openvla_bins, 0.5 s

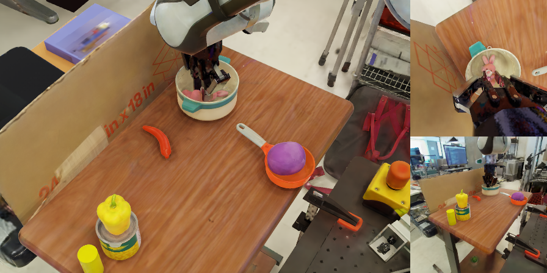R -4 -92 990, 0 64 77, 54 65 -54, 29. Camera 743, 0 -63 -77

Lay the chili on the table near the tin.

127 112 106 128 131 132 133
